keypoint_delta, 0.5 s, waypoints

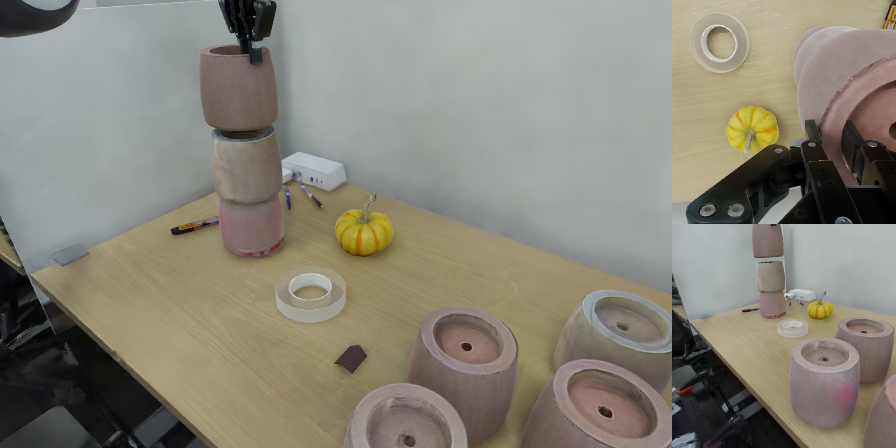R -145 145 787, 1 100 1, -68 0 73, 21. Camera 556, 0 52 85, 100 0 0

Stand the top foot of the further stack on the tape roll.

R616490344486499518513499484
